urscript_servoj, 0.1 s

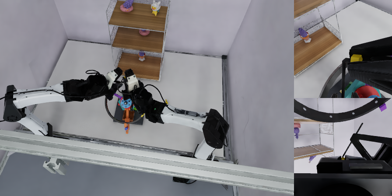R joints 72 86 65 18 35 3, 241 10 341, 80 59 -6, -59 80 2, 8. L joints -67 81 77 -28 -26 -10, 234 42 303, 70 -52 -49, -64 -76 -13, 14. Camera -390 -180 1202, 53 7 -84, 15 -99 1
servoj([1.2487, 1.5061, 1.1385, 0.3077, 0.6101, 0.0513]) # right
rq_move(233) # right
servoj([-1.1754, 1.4110, 1.3360, -0.4966, -0.4508, -0.1735]) # left
rq_move(217) # left

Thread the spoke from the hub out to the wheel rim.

servoj([1.2492, 1.5066, 1.1473, 0.2714, 0.6105, 0.0556]) # right
rq_move(255) # right
rq_move(216) # left
